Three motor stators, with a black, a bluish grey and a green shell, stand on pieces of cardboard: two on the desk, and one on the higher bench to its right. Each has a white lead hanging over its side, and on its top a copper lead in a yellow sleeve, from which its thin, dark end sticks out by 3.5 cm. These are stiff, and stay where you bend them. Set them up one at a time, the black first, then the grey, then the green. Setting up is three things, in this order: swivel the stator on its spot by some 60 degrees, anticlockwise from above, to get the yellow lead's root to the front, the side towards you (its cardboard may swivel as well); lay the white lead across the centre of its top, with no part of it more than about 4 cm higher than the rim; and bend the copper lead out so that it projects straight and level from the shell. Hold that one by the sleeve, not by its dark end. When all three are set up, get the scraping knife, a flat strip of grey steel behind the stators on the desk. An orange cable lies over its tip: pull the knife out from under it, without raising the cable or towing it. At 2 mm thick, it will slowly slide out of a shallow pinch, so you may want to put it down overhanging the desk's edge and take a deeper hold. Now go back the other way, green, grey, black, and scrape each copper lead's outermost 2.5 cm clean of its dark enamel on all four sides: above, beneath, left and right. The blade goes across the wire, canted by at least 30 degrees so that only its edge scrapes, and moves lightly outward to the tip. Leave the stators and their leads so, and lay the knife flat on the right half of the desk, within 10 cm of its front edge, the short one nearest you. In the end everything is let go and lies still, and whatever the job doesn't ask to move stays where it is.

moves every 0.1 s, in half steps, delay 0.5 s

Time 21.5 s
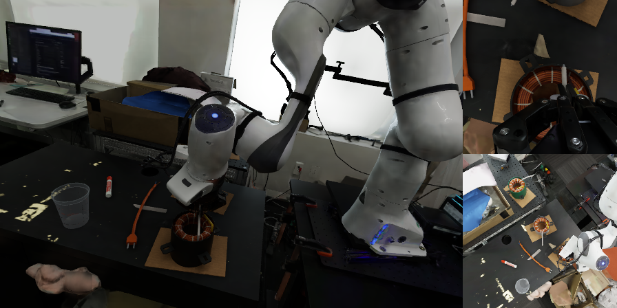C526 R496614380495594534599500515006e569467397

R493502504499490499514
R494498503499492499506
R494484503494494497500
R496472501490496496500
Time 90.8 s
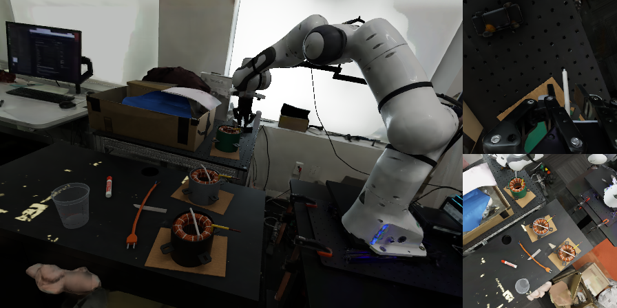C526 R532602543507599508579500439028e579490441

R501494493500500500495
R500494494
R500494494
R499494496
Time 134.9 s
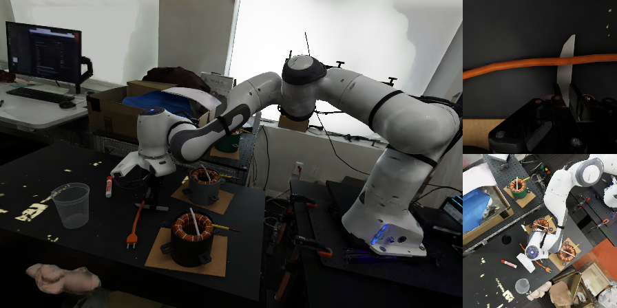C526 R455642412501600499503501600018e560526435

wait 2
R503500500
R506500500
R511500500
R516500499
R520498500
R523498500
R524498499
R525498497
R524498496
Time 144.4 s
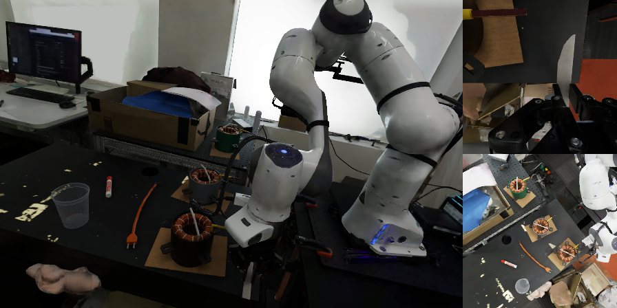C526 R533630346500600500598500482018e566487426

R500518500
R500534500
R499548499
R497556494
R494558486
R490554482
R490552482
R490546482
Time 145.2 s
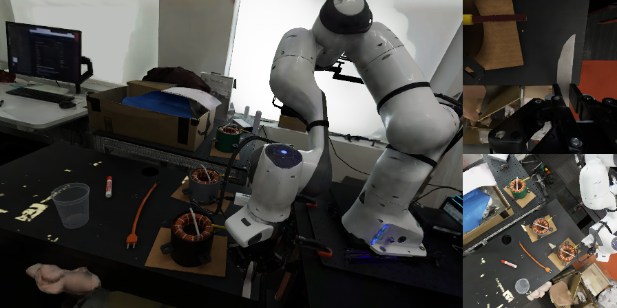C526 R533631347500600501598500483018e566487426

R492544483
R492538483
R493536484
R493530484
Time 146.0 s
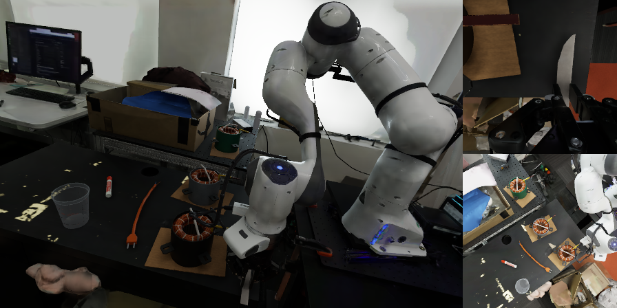C526 R533639348500600501599500483018e562493426

R496520487497502500540
R497516489497502500540
R499508493499500499533
R499502499499500499525
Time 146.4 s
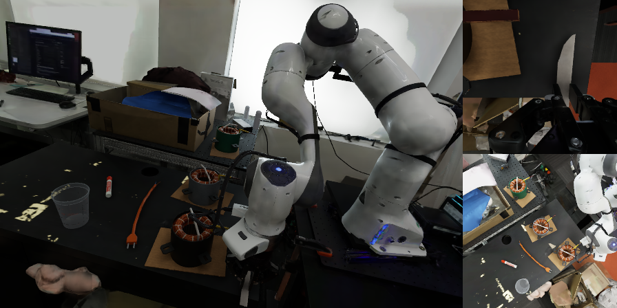C526 R533640348500600501599500483018e561495426

R499498501500500500516
R499496504500500500508
R501496504
R501496504
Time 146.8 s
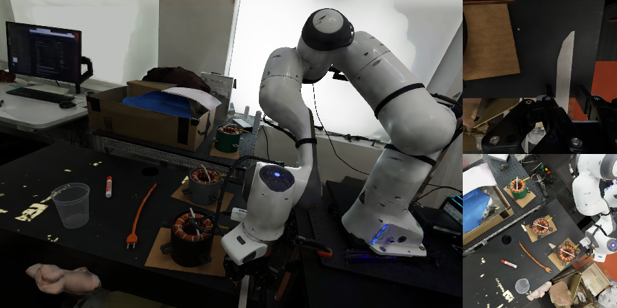C526 R533642346500600500598500482040e560497426

R501496504
R501496504
R501496504
R501496504
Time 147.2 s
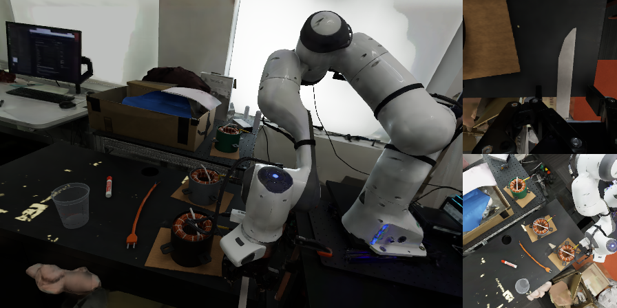C526 R532643346500600500598499482061e560498426

R501496504
R503482503
R503468503
R503458497510498499500
R504454493518498496500
R506462489535498493500
R504472482548498492500
R500482475557496492500
R492488469559498492500
R487490467558500493500
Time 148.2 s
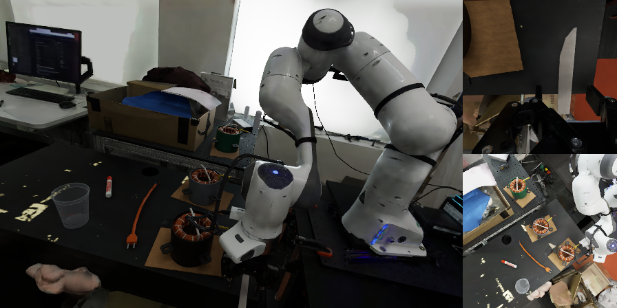C526 R532640345500600500598500481061e560497425

R487492467558502493500
R490498470557504492500
R494506469557506489500
R499516470552506487500
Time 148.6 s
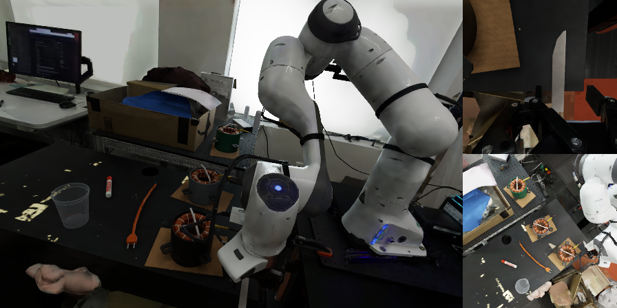C526 R533637344505598521599499483061e556493415

R503524472550508487500
R507536482537508489500
R510544490524508490500
R513548501514508492500
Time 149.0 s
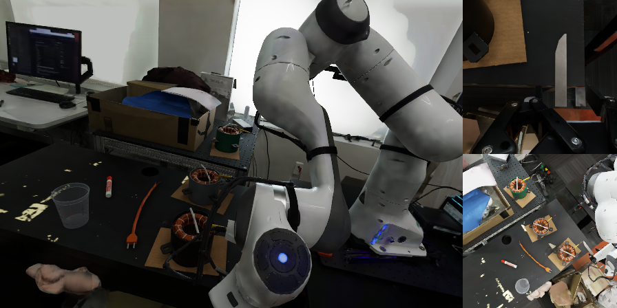C526 R531634340506587549599502485061e549495394

R514544509510508493500
R513536510507508493500
R511530506506506494500
R511528503506504497500
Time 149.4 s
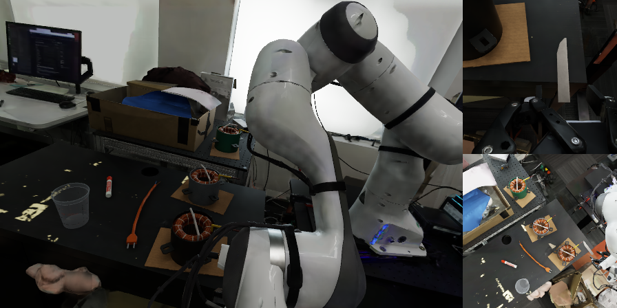C526 R529635337508574566599502486061e545502378

R511528503506502497500
R511526500
R510526501
R508528500
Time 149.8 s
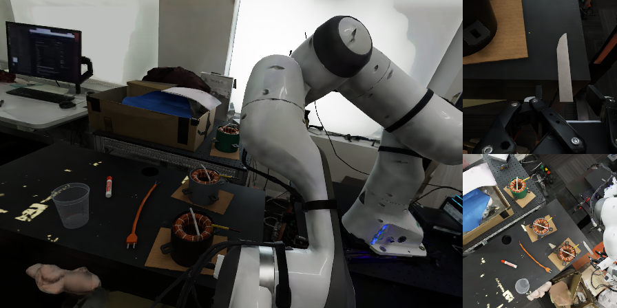C526 R530640338511572568599501484061e544507375

R507524499
R506520497
R504518496
R503516494
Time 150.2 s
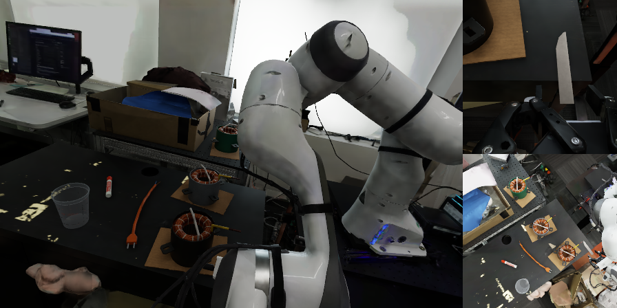C526 R531642339512572569598500483061e543509375

R504516496
R504516496
R503514497
R501510499
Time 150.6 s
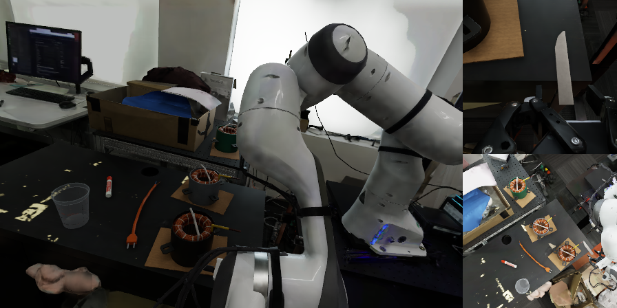C526 R531644339513571569598499482061e543510375

hold
hold
R500496503
R500496503
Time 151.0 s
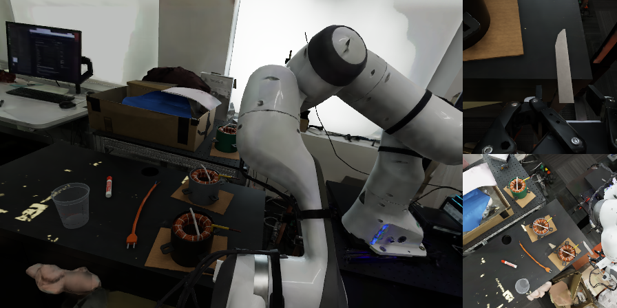C526 R531645339513571569599499483061e543511374

R501496501
R501496501
hold
hold
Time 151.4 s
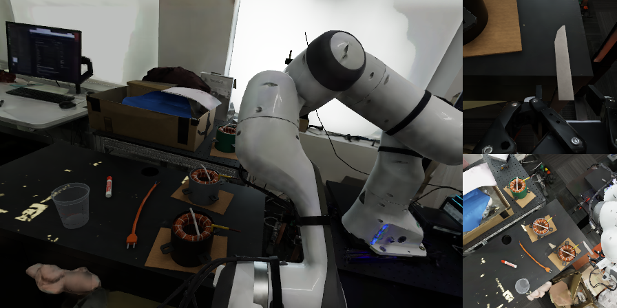C526 R531646339513570570598500483061e543513373

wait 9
R501498501500500500460
R501498501500500500460
R501498501500500500460
R500498500500500500460
R500500500500500500461
R500500500500500500470
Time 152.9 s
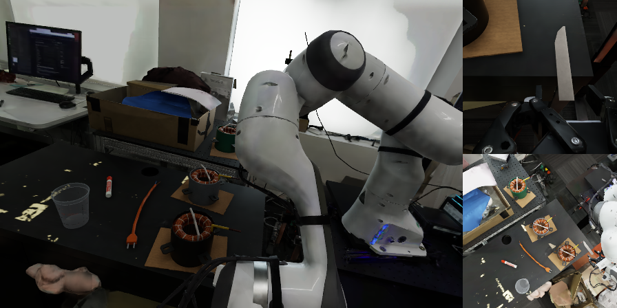C526 R531646339513570570598500482060e543513374

R500500500500500500479
R500500500500500500482
R500500500500500500482
R500500500500500500482
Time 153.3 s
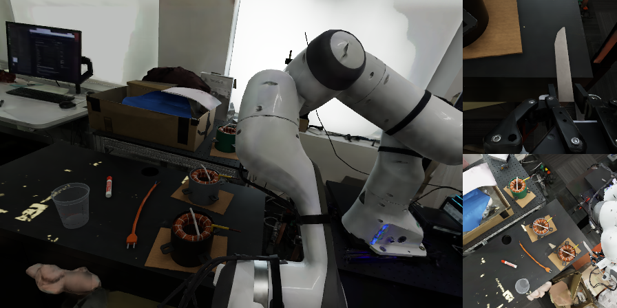C526 R531646339513570570598500483026e543512374

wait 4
R501492504
R501484507
R503466514
R504450521497500497490
R508426523497502489490
R513406524496502482490
R516382521494502469490
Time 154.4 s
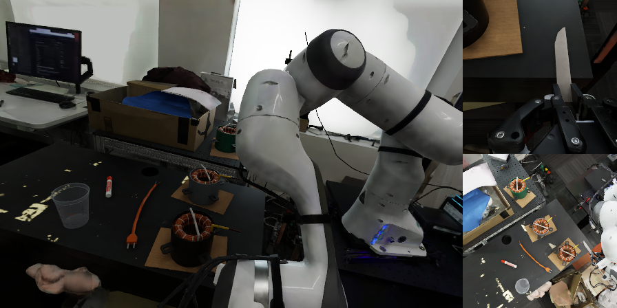C526 R531645339512570570598500483019e543512374

R517366520493500462490
R517358517492500458490
R517358514490500456490
R516374510490500459490
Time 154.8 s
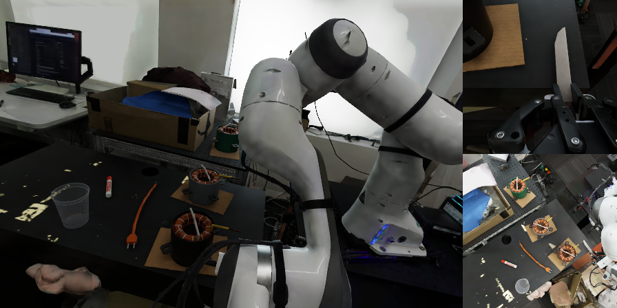C526 R531639341513571570598499482019e544507378

R514392509490500462490
R513418504492500469490
R508436500492500475490
R504460496493500482490
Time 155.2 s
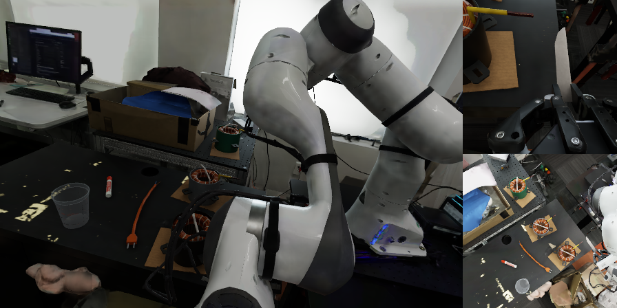C526 R533620344526569568597483481019e547497385

R501478493494500486490
R500488492496500490490
R499492490496500490490
R499492490494502492490
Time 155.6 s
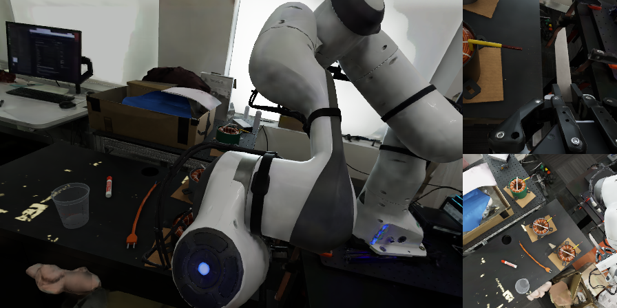C526 R535604346536566566593467482019e550490390

R499492490496502493490
R494494492497502494490
R493494493
R496496496
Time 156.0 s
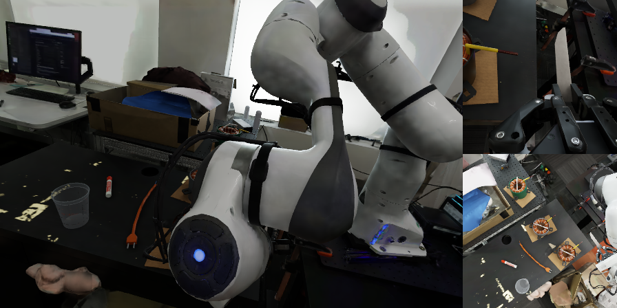C526 R536601347538565566592464482019e551489391

R497500497
hold
hold
hold
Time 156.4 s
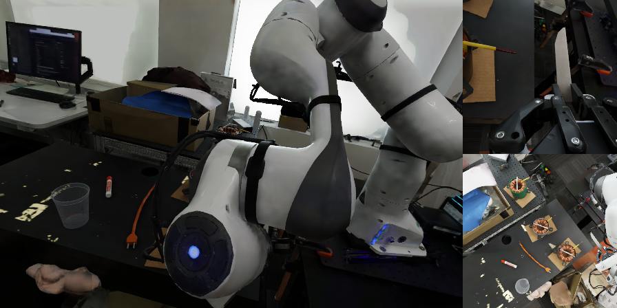C526 R536601346540565564591461483019e551489391

hold
hold
hold
hold
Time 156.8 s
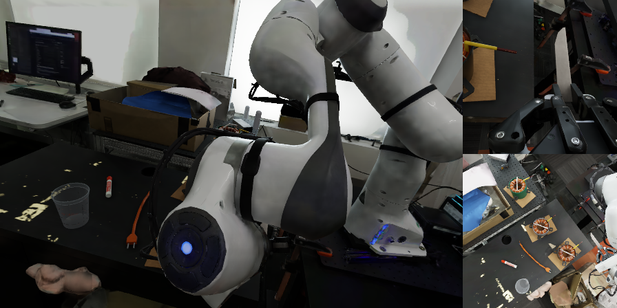C526 R535600346541565564590461482019e551489390

hold
hold
hold
R501498513
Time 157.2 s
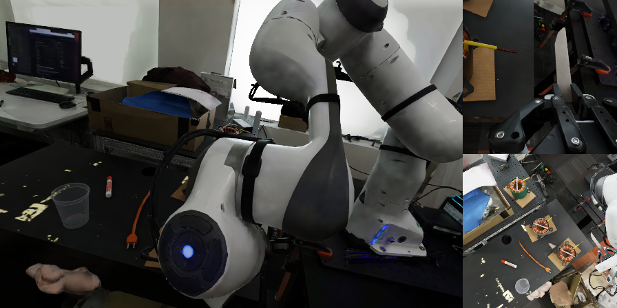C526 R536600346541565564590461483019e551489390

R501494527499500499490
R503488554499500496490
R504482578497500494490
R507476598497500494490
R510470606497498494490
R513468603497496497490
R513468603497494497490
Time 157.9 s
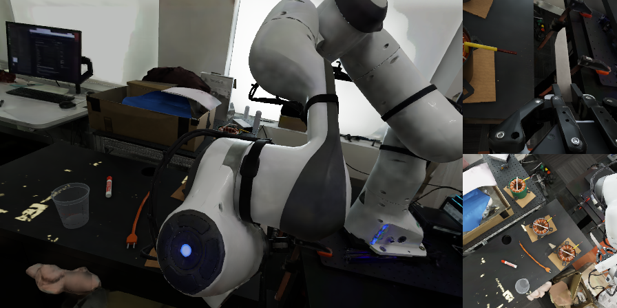C526 R535600347541565564590460482019e551489391

R513468603497492497490
R511470605497492497490
R508478579499492501490
R507478581499492501490
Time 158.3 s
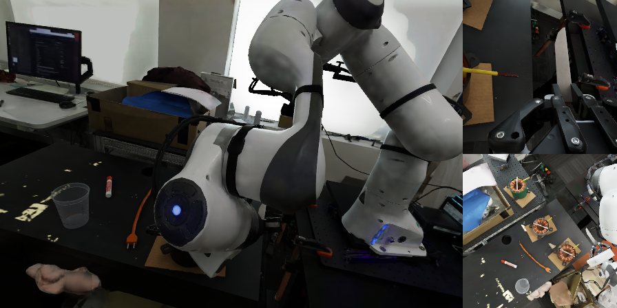C526 R535598359546563563587456480019e554486398

R506480585499492501490
R506478596499490501490
R504484578499490501490
R506482582499492501490
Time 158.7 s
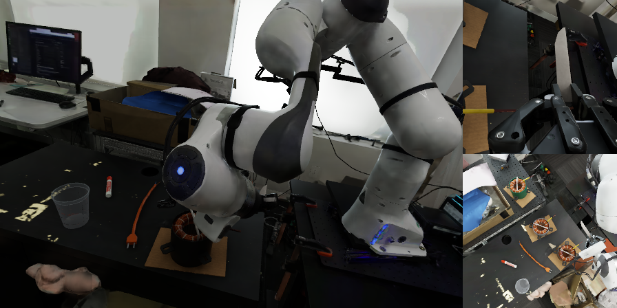C526 R536594372550561561585451480019e559481406

R504482586499490501490
R503480596499490501490
R504486578497490503490
R504486581497492503490
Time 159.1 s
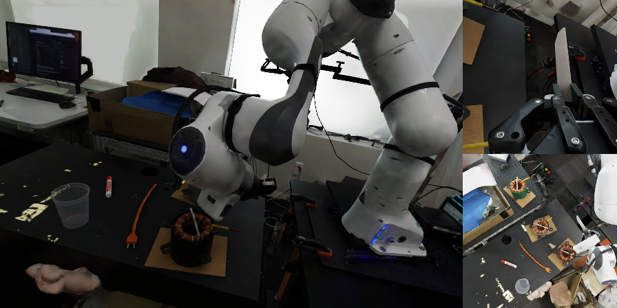C526 R537591383552560561584449480019e565477411

R506488585499490501490
R503486596499490501490
R503490576499490501490
R504492578499492501490
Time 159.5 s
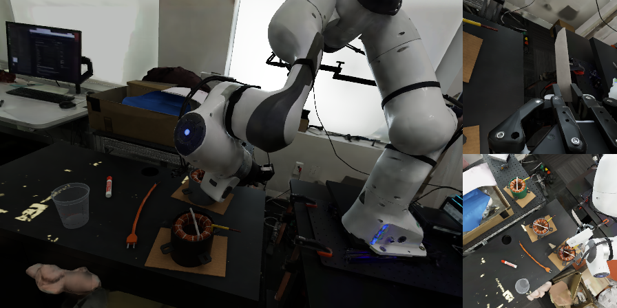C526 R537588395553559560582446480019e570474415

R504492583499490501490
R504492595497490500490
R503494576499490501490
R504496581499492501490
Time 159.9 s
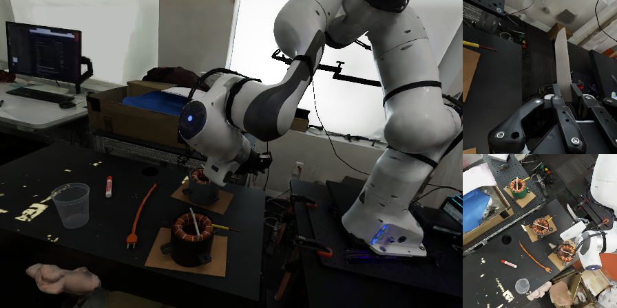C526 R538585406555558560581444480019e575471418

R503498585500490500490
R504498598499490499490
R504502578500492500490
R504504581499492499490
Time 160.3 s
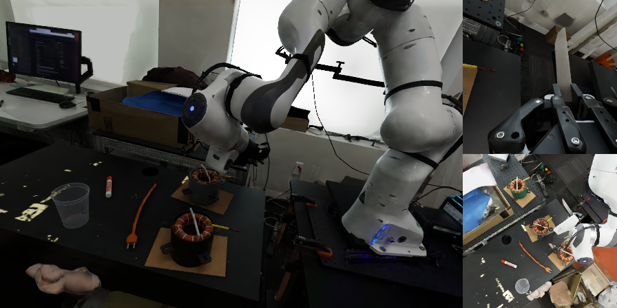C526 R538584417556558559579442481019e580469420

R501504586499492499490
R498502598499492499490
R496502578499492501490
R496504581497494500490
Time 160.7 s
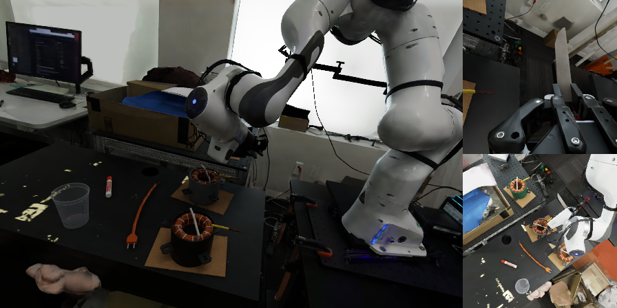C526 R539582429558556559578440481019e583468422

R497504585499492499490
R496506598499492499490
R494506576497492500490
R496510578497494500490
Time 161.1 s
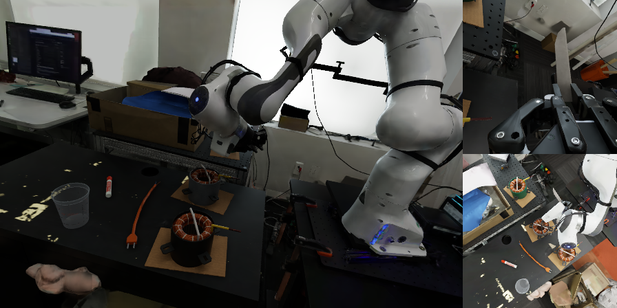C526 R540582440559555559576438482019e586468424

R494510582496494499490
R493514595497492497490
R493516575496494499490
R494522576496494499490
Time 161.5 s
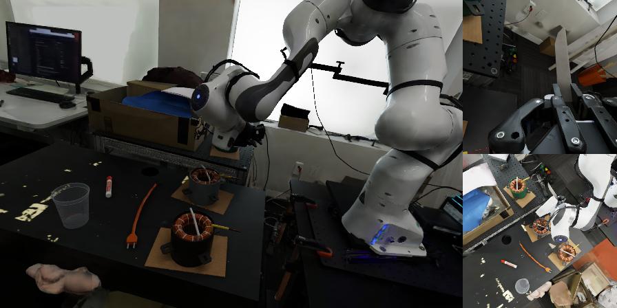C526 R540582452561553559574436482019e587468427

R493524581494494500490
R491524593494494497490
R493524575494494500490
R493526578493496499490
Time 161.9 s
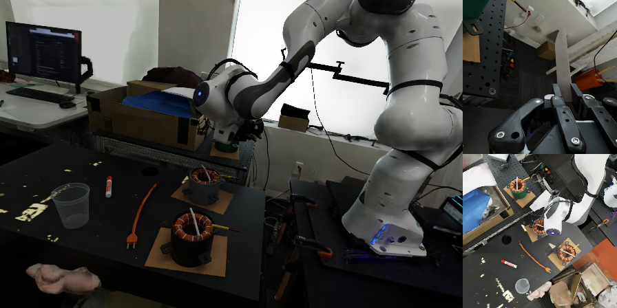C526 R541581464562551559573434482019e589469428

R491526579493494499490
R491526582494494497490
R491526565494494500490
R493526558494494500490
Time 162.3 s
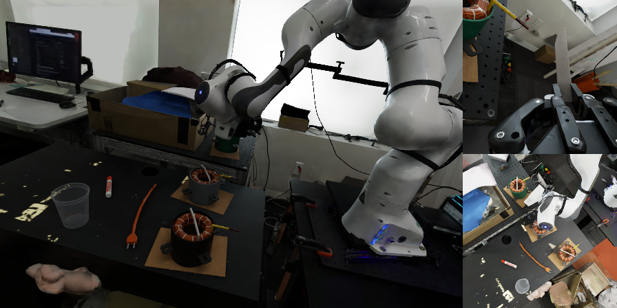C526 R542581475563550559571432482019e589471431

R491524551496494501490
R490522549497494500490
R491522545496494501490
R491524540496494501490
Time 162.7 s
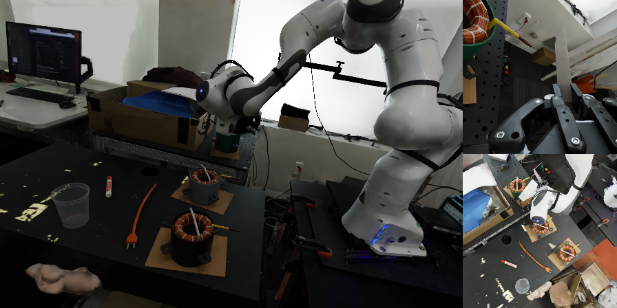C526 R542582486565549558569429483019e589473434

R491522534496494501490
R491522531496494501490
R490522530497494503490
R490522530499494501490
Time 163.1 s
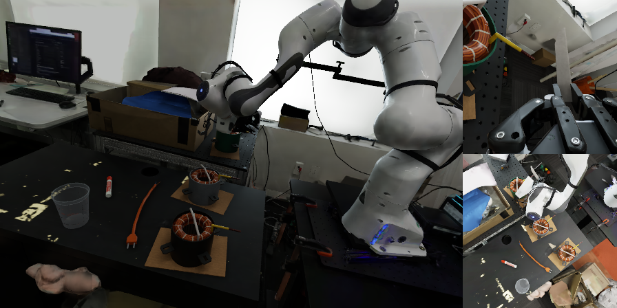C526 R542582493566548558568428483019e589476436

R491522528499494501490
R491522523497494500490
R491520517497494500490
R492518511499492501490
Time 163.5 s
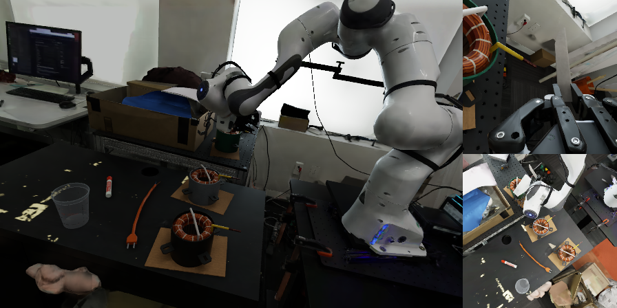C526 R542583496566548557567428483019e589477438

R492518511499492501490
R492516508499492501490
R494516506497494503490
R497512503
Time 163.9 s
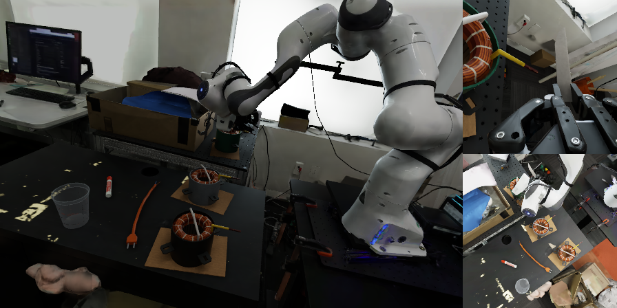C526 R542583499566548557567428483019e589478439

R500508503
hold
hold
hold
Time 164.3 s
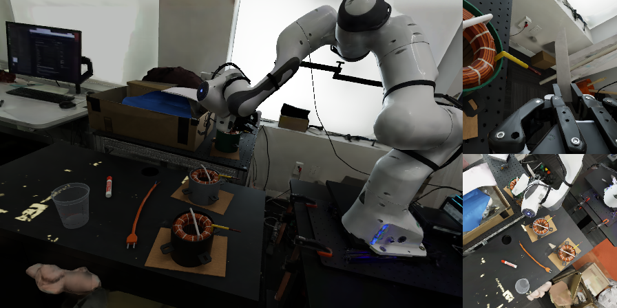C526 R541584500565548558567427485019e589479439

R501498496
R501498496
R503498497
hold
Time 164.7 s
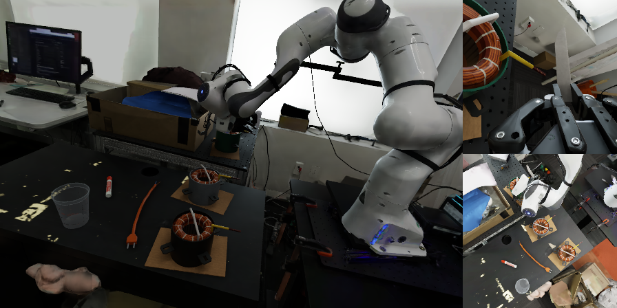C526 R541586501564549559568428486019e589480440

hold
hold
hold
hold
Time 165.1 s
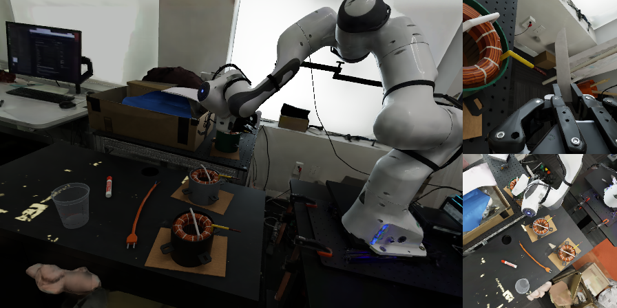C526 R541586500564550559568428487019e589479440

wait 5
R496506501
R490516501
R483532503
R476548504501498499490
R476558504
R476564504
R482558504
R483552506
R492542506
